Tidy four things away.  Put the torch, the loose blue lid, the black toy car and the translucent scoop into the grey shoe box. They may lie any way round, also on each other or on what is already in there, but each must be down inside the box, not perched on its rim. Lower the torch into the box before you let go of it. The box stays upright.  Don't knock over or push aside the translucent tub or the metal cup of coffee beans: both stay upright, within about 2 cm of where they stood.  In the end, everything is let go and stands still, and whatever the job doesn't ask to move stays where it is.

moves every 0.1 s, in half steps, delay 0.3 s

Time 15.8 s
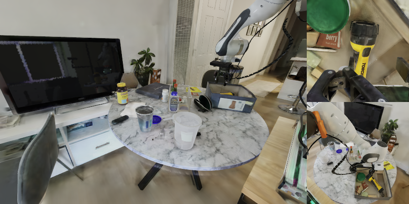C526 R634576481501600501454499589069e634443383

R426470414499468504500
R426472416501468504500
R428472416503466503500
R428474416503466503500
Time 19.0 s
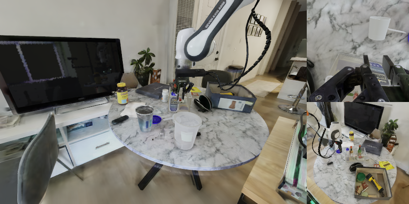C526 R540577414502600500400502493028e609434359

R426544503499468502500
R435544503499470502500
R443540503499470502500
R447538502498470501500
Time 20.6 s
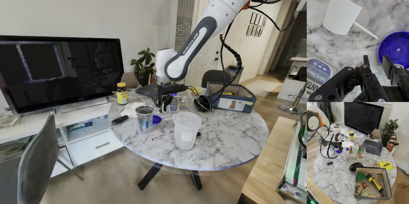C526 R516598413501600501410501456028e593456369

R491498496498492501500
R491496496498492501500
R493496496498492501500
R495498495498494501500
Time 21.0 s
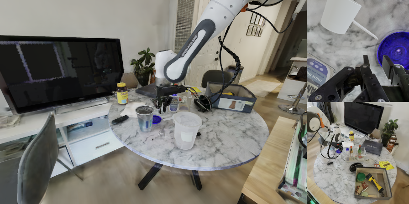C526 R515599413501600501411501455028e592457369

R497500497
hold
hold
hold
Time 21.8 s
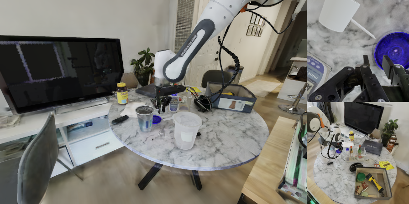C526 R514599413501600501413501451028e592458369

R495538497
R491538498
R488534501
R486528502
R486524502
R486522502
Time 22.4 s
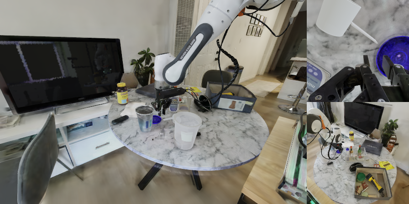C526 R515603412502600499412501452028e591460371

R486522502
R486520504
R486514504
R489508505
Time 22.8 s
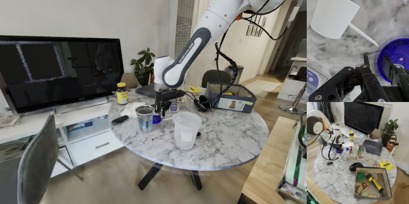C526 R514607412502600498412501452028e590463371

R489504505
R491506504
R493504504
R497504503
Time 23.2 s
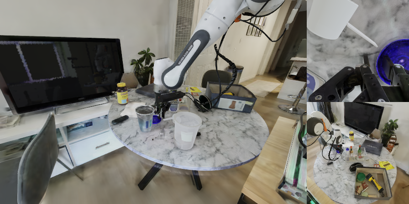C526 R513608412502600498412501452028e590464372

R501504504
R502504501
R504504501
R504504501
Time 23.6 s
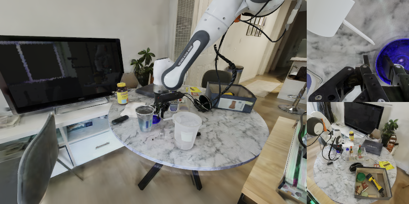C526 R512608412500600500413500451028e589465371

R504504501
R504504501
R504504501
R504504501
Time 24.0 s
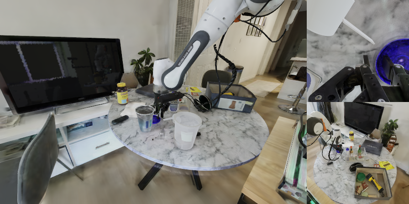C526 R512608412500600500413500451028e589465371

R504504499
R504502499498500501472
R504500499498500501472
R506500498498500499474
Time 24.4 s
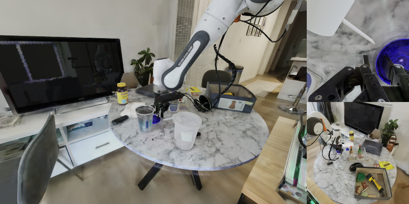C526 R512608413500600500412500452028e589465371

R508502498498500499485
R507502496498498499495
R507502494
R507478494
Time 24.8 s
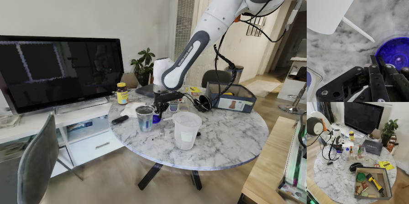C526 R512608413500600501412500452005e589465371

R507456494
R517424493
R528394495498496499497
R559360495498490499497
R587340492498484499497
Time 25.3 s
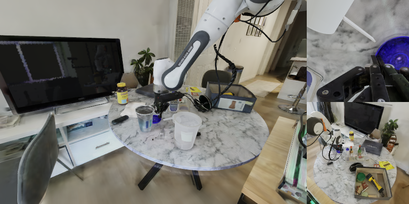C526 R512608413500600501412500452003e590464371

R579366487497484497497
R563400481495488497497
R539436475495490497497
R520460472496492499497
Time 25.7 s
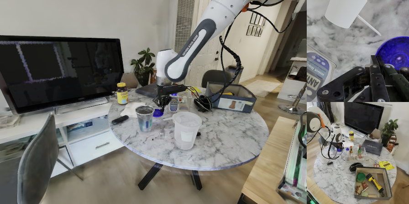C526 R517596416499600502413500450003e594456370

R510470475496494499497
R505468480496494501497
R503468487
R504472493
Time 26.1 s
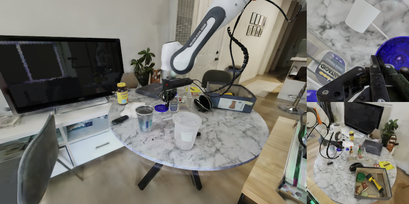C526 R523590415501600501414501448003e599448368

R503482497
R502494499
hold
R498508499
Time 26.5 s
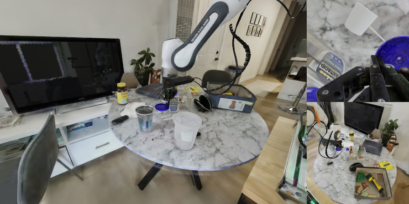C526 R523586413500600500416500446003e601446367

R496508501
R494506502
R495506503
R495506503
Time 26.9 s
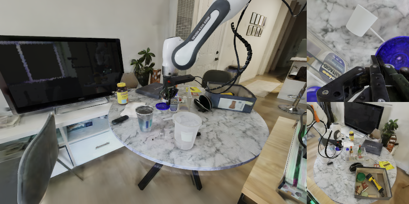C526 R524585413500600500416500446003e602444367

R495506503
R495506503
R495504503
R493504504
R493502504
R493502504
R495500503
R496500501
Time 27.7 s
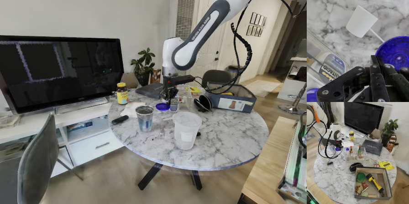C526 R524586413501600499416500446003e602445367

hold
hold
R523482500500496500497
R546464502500492500497
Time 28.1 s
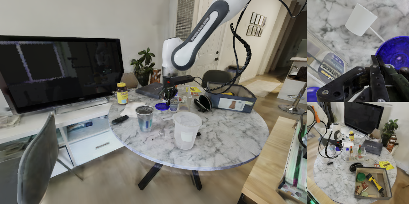C526 R523586413500600499416500446003e602445367

R571450504500488500497
R594436502500486500497
R608430500502486499497
R613430497502484499497
R615436496502482499497
R615442498502482499497
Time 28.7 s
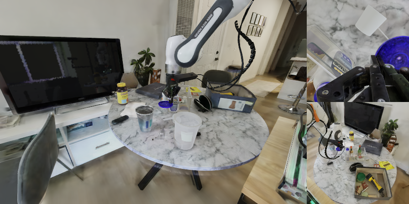C526 R529582416500600499418499442003e606442367

R615450503502482499497
R614454507502482499497
R612460510502480501497
R611462512502480501497
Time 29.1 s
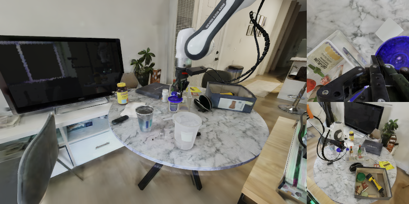C526 R543575419501600499423500436003e614434364

R609466515502480501497
R608468517502478501497
R607470519502478501497
R605472520502478499497
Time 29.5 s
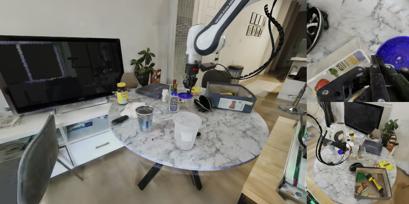C526 R557571423500600499429499429003e621429361

R603474522502478499497
R602476525502478499497
R602478525502480499497
R602480527502480499497
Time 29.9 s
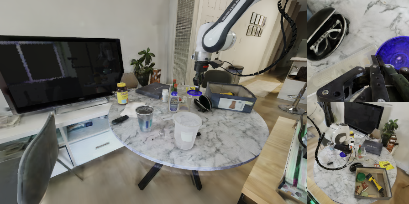C526 R571568428500600499437499423003e627426359

R603482529502480499497
R603484529502478499497
R603484529502478499497
R601486529502478499497
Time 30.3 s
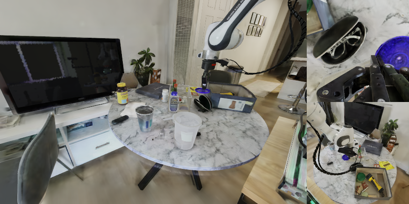C526 R584567435500600499445499417003e631425359

R599486530502478499497
R597484530502480499497
R596484533502480499497
R595484537502480499497
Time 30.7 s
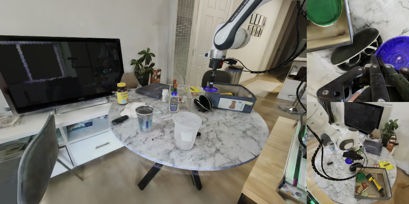C526 R598567441500600499454499411003e635425360

R595486537502480499497
R595490537500480500497
R593494538499480498497
R593498538498480499497
